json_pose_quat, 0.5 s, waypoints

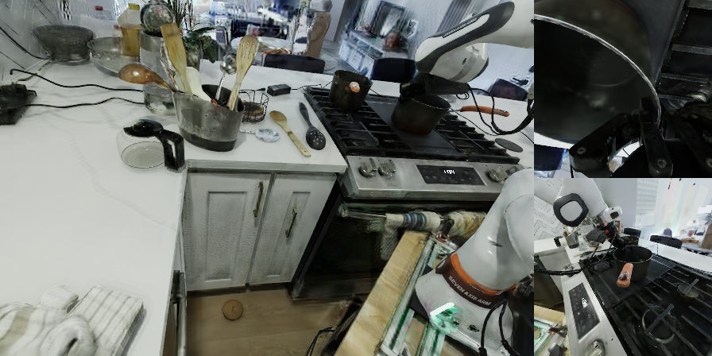R 411 -509 133, 32 -36 -88, 59 80 -11, 6. Camera 214 620 451, 43 -65 -63, -74 -65 16
{"arm": {"position": [0.411, -0.509, 0.133], "rotation": [0.214, 0.290, 0.924, -0.129], "gripper": 0.006}}

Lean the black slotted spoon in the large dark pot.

{"arm": {"position": [0.411, -0.510, 0.132], "rotation": [0.212, 0.291, 0.924, -0.130], "gripper": 0.045}}
